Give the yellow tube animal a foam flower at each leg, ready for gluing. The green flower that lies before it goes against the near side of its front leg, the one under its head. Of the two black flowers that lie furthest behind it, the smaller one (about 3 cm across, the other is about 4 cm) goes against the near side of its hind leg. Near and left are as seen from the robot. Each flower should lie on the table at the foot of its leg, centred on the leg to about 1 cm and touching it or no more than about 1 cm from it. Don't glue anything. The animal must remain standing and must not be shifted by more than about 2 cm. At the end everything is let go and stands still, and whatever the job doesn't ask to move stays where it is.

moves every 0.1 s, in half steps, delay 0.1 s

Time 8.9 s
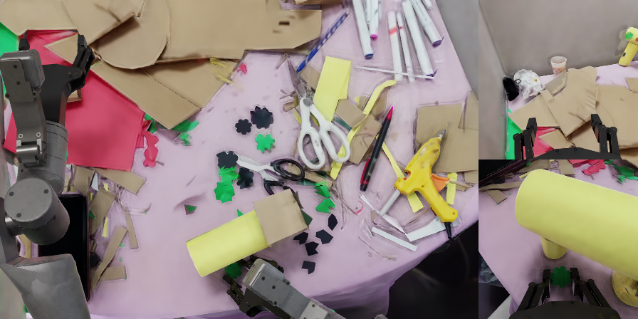C578 R497759260432557546556500583026e596688180 L436711337494528596600500506072e456706196

R502502500498500500493
R502496500
R502490500
R500480500
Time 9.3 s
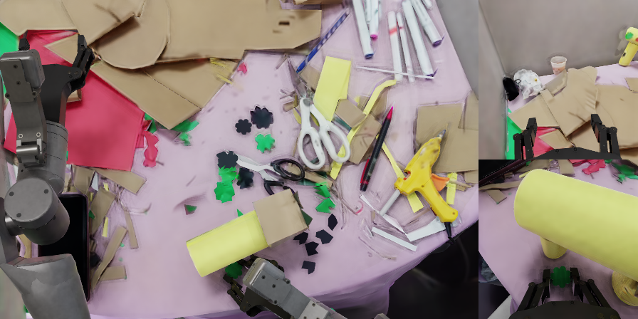C578 R498759260432558546556500583026e597687180 L436711337494528596600500506072e456706196

R498474500
R498482498e513498505
R496492497e511500506
R498496500
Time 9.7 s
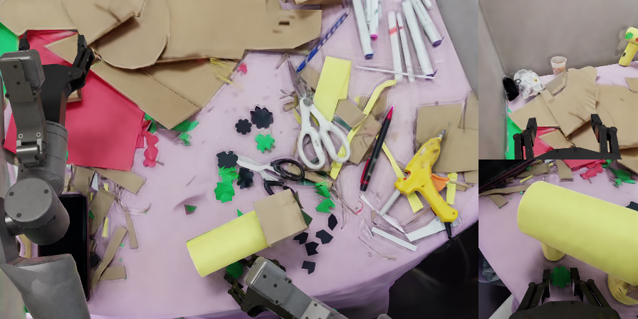C578 R498756260433558546556500583026e598687179 L436711337494528596600500506072e456706196

R498496502
R498496500
R498496500
R498496500
hold
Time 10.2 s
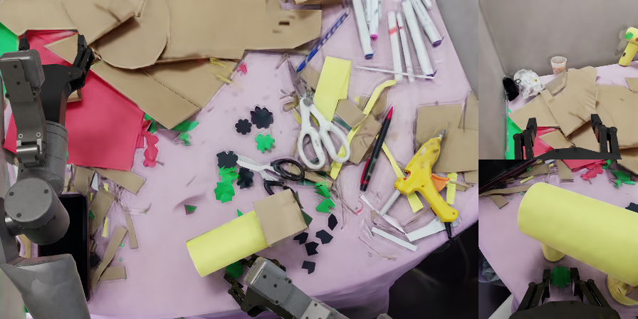C578 R498755260432558546556500583026e598687179 L436711337494528596600500506072e456706196

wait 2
R508500500500506500490
R520500502500510500490
R538502504500516500490
R551502508500522500490
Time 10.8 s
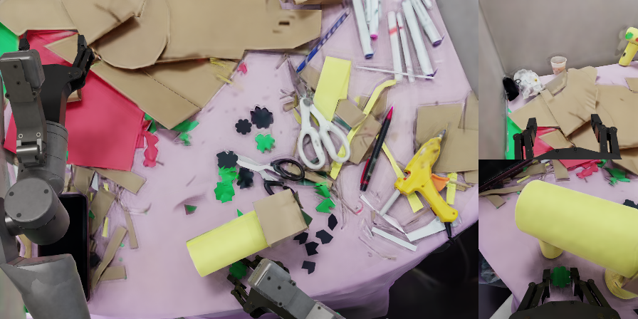C578 R501755261435557550561500579026e599685177 L436711337494528596600500506072e456706196

R554504507500524500490
R551504508500524500490
R532504504500514500490
R527504507500512500490e507494495
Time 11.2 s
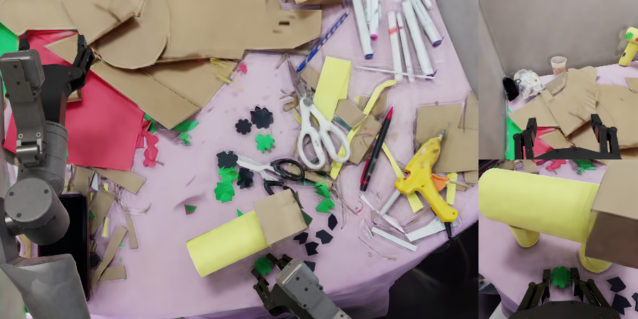C578 R510756262443557559572500570026e599680172 L436711337494528596600500506072e456706196

R530504512500514498490e507494497
R521504506500510498490
R517504507500508500490
R518504512500508500490
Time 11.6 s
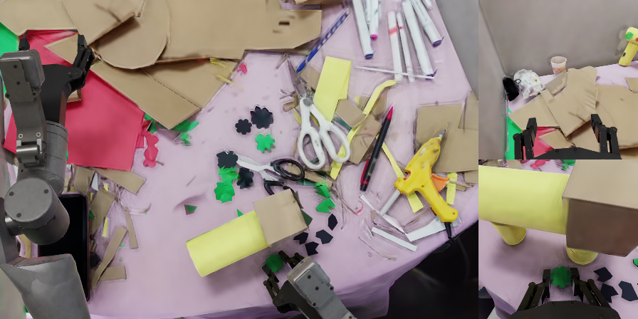C578 R514756264447557563577500564026e599679171 L436711337494528596600500506072e456706196

R518506512500508500490
R511504506500506500490
R507508507
R506510511500504500490e505510513
